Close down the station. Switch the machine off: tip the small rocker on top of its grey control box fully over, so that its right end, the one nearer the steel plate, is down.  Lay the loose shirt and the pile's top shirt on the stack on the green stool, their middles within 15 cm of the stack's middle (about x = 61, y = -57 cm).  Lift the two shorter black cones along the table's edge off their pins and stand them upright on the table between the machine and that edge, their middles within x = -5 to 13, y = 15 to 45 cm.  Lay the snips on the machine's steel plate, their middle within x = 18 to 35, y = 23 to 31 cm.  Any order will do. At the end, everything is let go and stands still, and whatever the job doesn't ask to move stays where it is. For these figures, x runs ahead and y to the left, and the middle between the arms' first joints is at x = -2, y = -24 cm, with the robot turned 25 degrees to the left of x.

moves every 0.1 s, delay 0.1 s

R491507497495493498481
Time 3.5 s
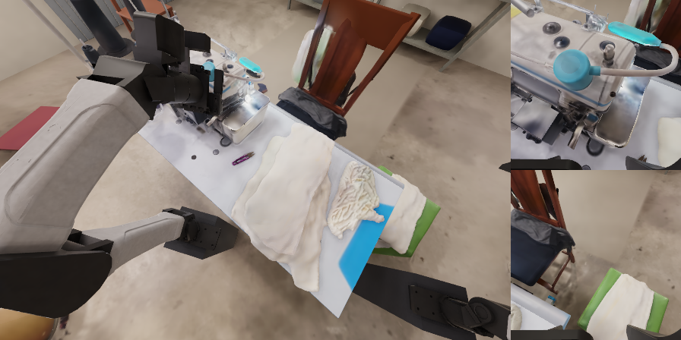C566 R663590289519566573597500474072 L467590340517566573597500476074

R481514493491487496481
R472522490486480493491
R469526489484476492508
R467530488482473491500
R467534488481471490500
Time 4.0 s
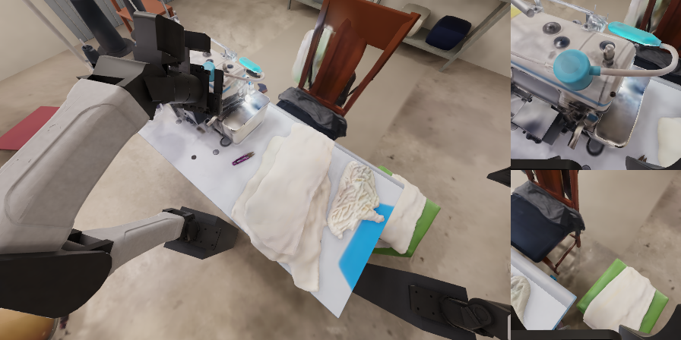C566 R653595285509575566600491497053 L467590340517566573597500476074

R465538488480470490500
R465539487479470490500
R466540485478471490500
R467540484478471490500
R468538485479471490500
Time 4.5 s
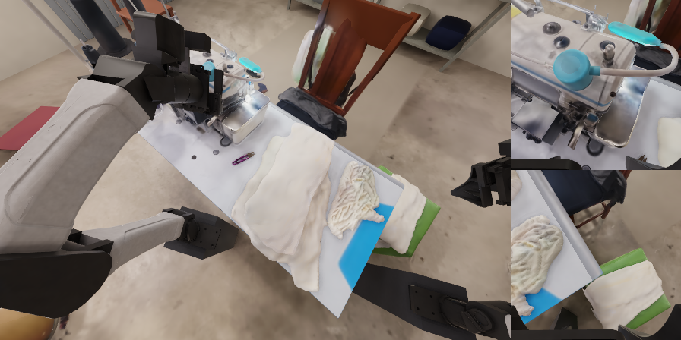C566 R636606279495589545591485539053 L467590340517566573597500476074

R469536485480471490500
R469536486481472490500
R470535486482473490500
R471536487483475490500
R471538487484477491500
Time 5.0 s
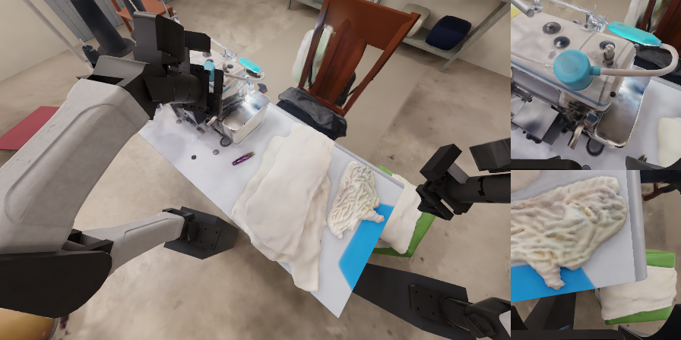C566 R622619273493598519569491572053 L467590340517566573597500476074

R472540487486479491500
R473543486487480492500
R477541487488483493500
R482540486488486492500
R492529487491491494500
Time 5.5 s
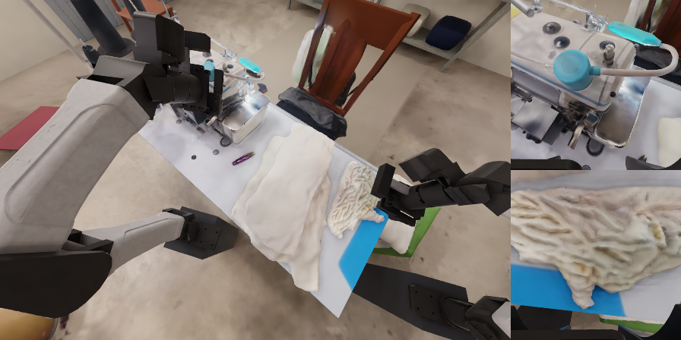C566 R609633270497600503548498588053 L467590340517566573597500476074

R498519491494495496500
R504511494496498497500
R505511494496498497500
R505511494496498497500
R505511494496498497500
R505510494496499497500
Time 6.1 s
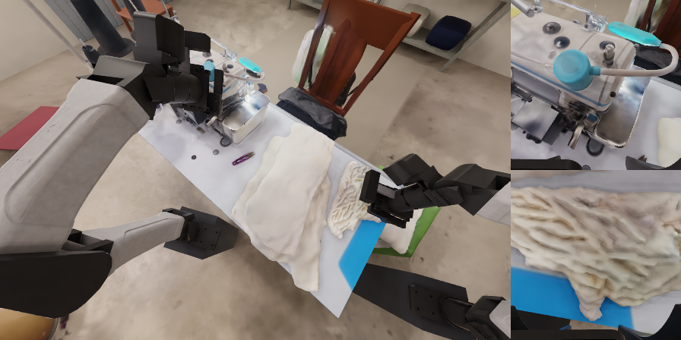C566 R607635269499600501544500590053 L467590340517566573597500476074

R504508494497499497500
R503504496
R502502498
hold
hold
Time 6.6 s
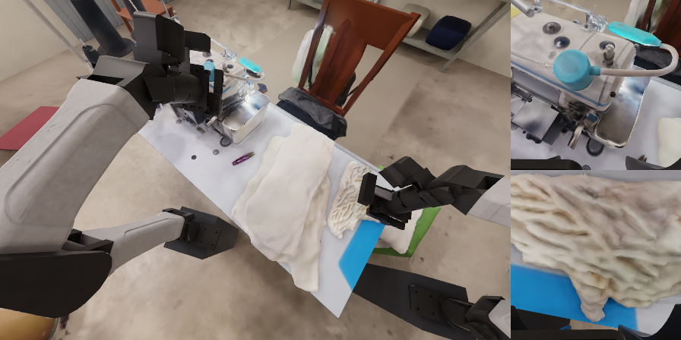C566 R608637268501600498544501590053 L467590340517566573597500476074

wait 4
R503506498500501500500
R506512497
R508517496500502500500
R508518497
R506516498
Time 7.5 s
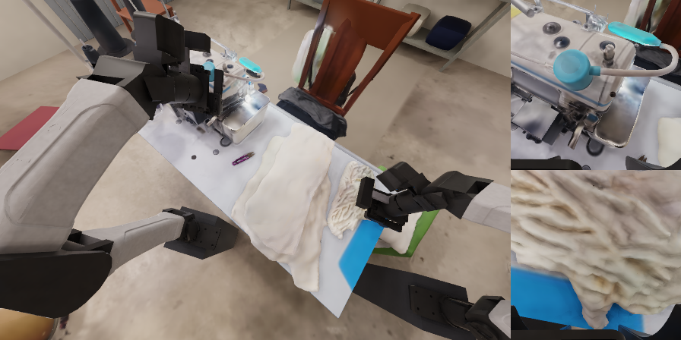C566 R609642266501600499543500590053 L467590340517566573597500476074

R506515498
R504510499
R504507499498502500500
R504506498498502500460
R504506498498502501460
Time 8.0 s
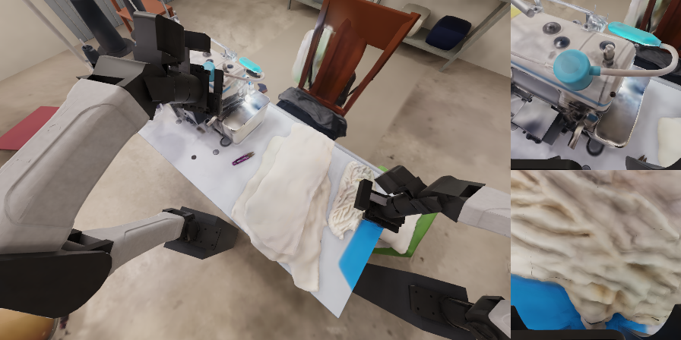C566 R610645267503600502543497590040 L467590340517566573597500476074

R502506496497502501461
R501506495496503502467
R501506495496503502467
R501506495496503502467
R501506495496503502490
R501506495497503502490
R501506495497503502490
R501506495496503502490
R501506495496503502490
R501506495497503502490
R501506495497503502490
R501506495496503502490
R503490496497503503490
R506473497498504504490
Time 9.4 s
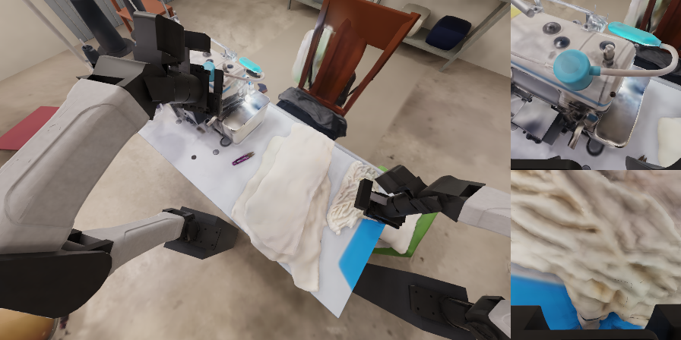C566 R611645267503600502543497590034 L467590340517566573597500476074

R509453502500505507490
R507434512507506511490
R506418523514507516490
R509412523516508517490
R519419519514508516474
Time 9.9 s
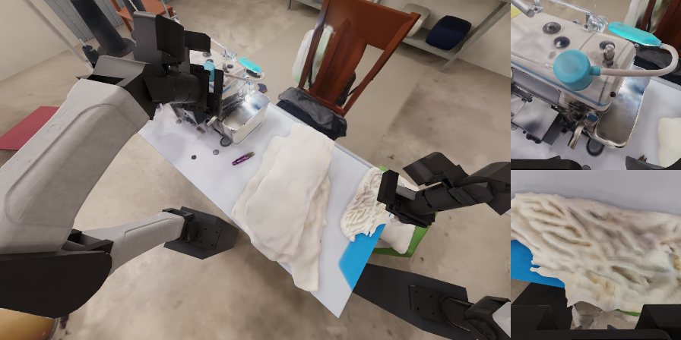C566 R618624266497600499551502586024 L467590340517566573597500476074

R525427517513506515477
R538443514510504512477
R546454512509502509477
R559470510507500504490
R566480509506497500490
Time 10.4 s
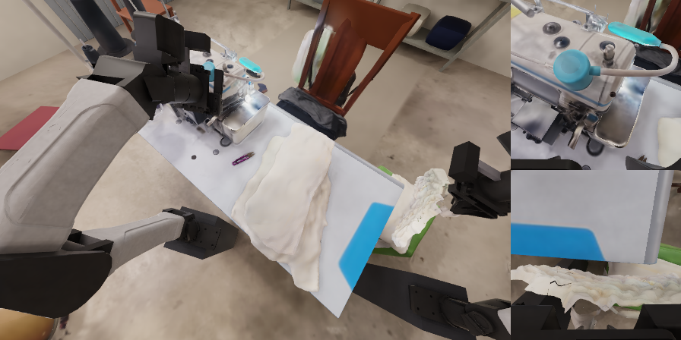C566 R637606269487599503561505579023 L467590340517566573597500476074

R573491508505495497490
R576499508503494495490
R575511509502494494490
R574518509502495493490
R570528511504496491490
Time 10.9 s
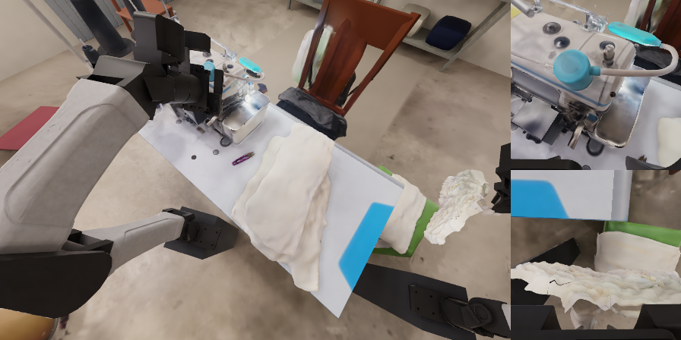C566 R667611271491599504562503579023 L467590340517566573597500476074

R565538507503497491490
R560549502501499492479
R560551501501500492479
R557553499500501493479
R555554500501501493490
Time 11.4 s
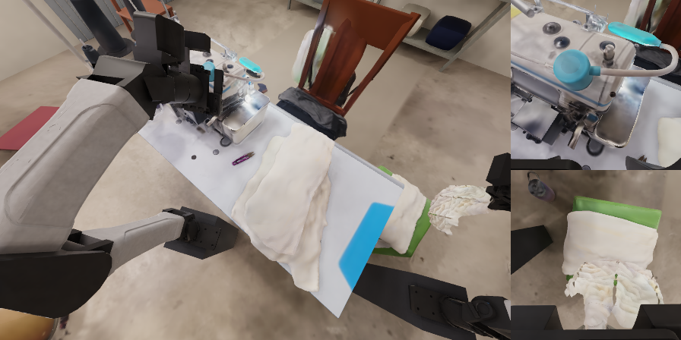C566 R693633275502599510563491577022 L467590340517566573597500476074

R549557500501501494490
R545558500500501495490
R538561501500501495490
R533564499499501496490
R519564500
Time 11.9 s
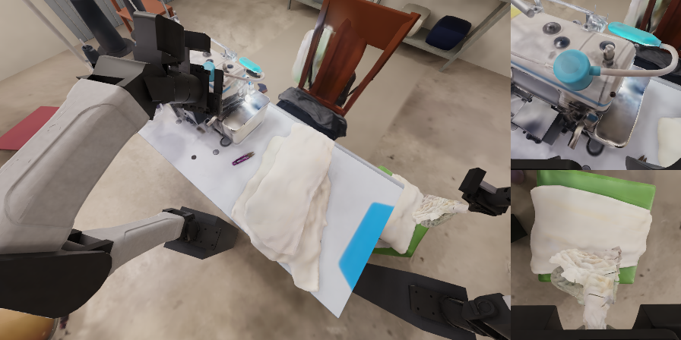C566 R710661278509599513564484576022 L467590340517566573597500476074

R509561504
R495553513
R486547521
R475537534
R470531542503502499490
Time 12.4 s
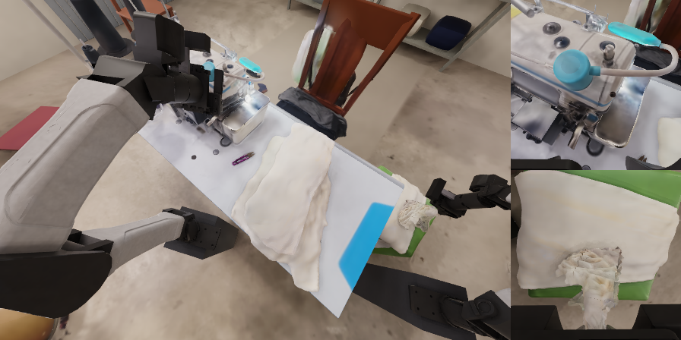C566 R707687281510599509561487578022 L467590340517566573597500476074

R467532542503504500490
R465535540503505500490
R468538536503506500490
R471540533502507500490
R475542528502507500490
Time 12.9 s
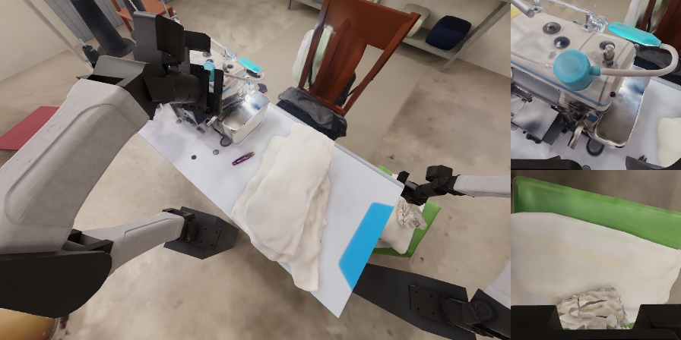C566 R691703297509599510559486580022 L467590340517566573597500476074

R478543527502507500490
R481543524502507500490
R483542523502506500490
R488534518502506499490
R493526515502505499490
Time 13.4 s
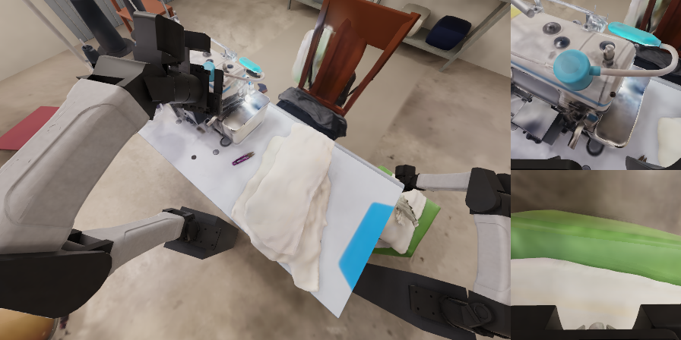C566 R680723305509599510561487578022 L467590340517566573597500476074

R499512511502505499524
R504502510502504499524
R506496510503503498522
R506495511503503499500
R505496509503503499500
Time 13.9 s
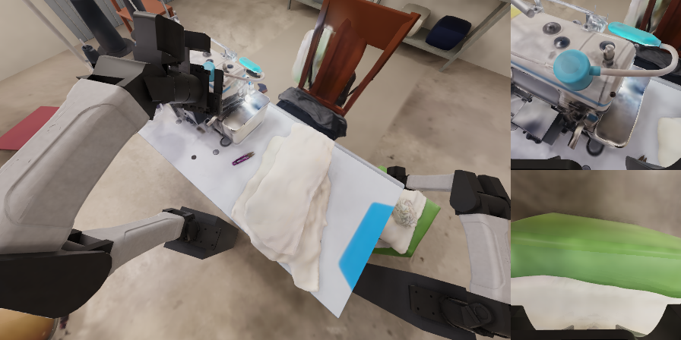C566 R679727305510599509562487578044 L467590340517566573597500476074

R505496509503503499500
R504497508502502500500
R503498506
R501499503
R499502498
